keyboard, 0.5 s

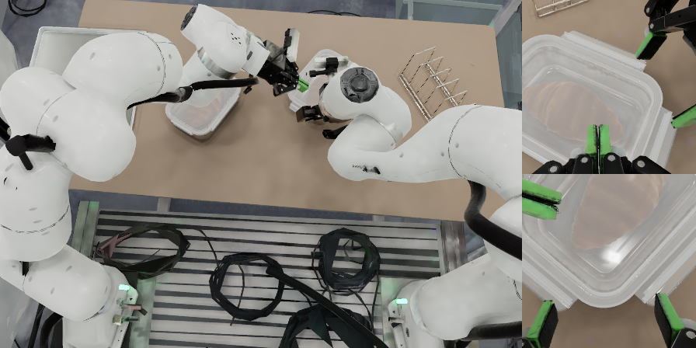R 173 1053 580, -5 94 32, 99 0 14, 81. L 119 1038 658, 77 63 -10, -13 0 -99, 0. Camera 1114, 1 93 37, 100 -1 0

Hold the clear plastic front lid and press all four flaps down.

R> a1 f12 w5
